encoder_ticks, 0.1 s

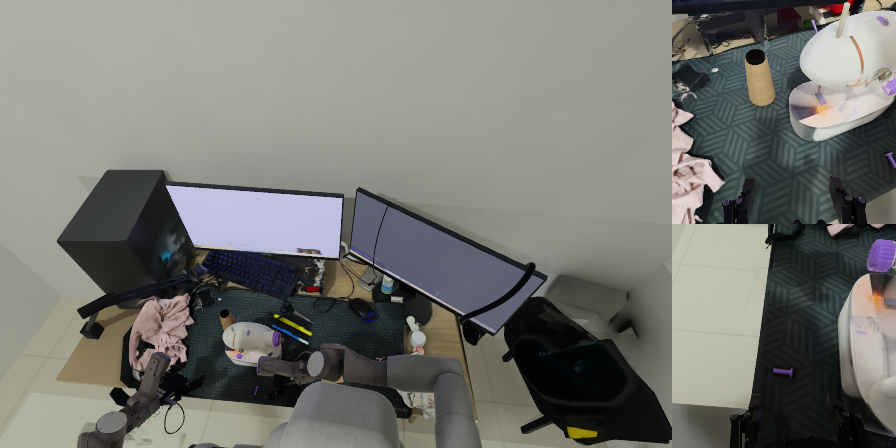R joints 61 11 -98 -94 51 35 9, 266 219 56, -4 70 -72, 100 8 3, 63. L joints 58 24 -57 -119 -26 21 -56, 257 445 125, 75 -31 -59, -37 -93 1, 70. Camera -45 16 1168, 68 3 -73, 8 -100 3
2746,2177,935,974,2624,2446,2148,63,2705,2320,1402,695,1753,2292,1414,70

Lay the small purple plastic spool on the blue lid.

2676,2167,956,993,2593,2402,2125,64,2705,2320,1402,695,1753,2292,1414,70
